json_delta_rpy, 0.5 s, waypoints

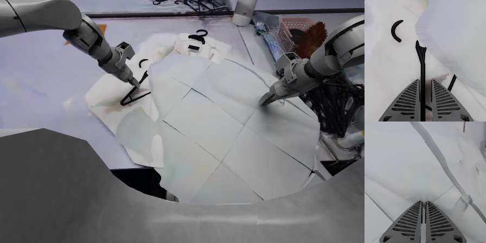R 280 -318 146, 26 5 -96, 21 -98 0, 7. L 427 269 106, 33 -12 -94, -54 -84 -9, 28. Base. Head 0 59. Camera -111 26 653, 51 1 -86, 0 -100 -1

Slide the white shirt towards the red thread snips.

{"right": {"position": {"x": -0.5, "y": -0.1, "z": -0.4}, "rotation": {"roll": -0.1, "pitch": 0.0, "yaw": 0.0}}, "left": {"position": {"x": 5.5, "y": 7.8, "z": -1.2}, "rotation": {"roll": 0.4, "pitch": -0.2, "yaw": 0.2}, "grip": 0.24}, "head": {"pan": 0.0, "tilt": -0.2}}
